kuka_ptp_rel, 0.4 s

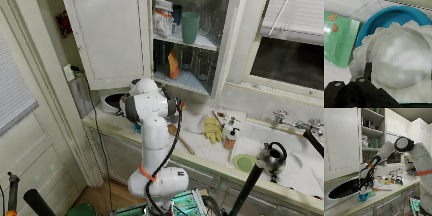R joints -7 22 5 -117 -7 143 32, 616 -24 106, 8 -5 -100, 48 88 0, 71. Camera -440 91 1193, 71 -17 -68, -24 -97 0

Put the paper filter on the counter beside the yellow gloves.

PTP_REL {A1 0.22, A2 -0.06, A3 -0.18, A4 -0.06, A5 0.09, A6 -0.09, A7 0.01}
GRIP(88.4)
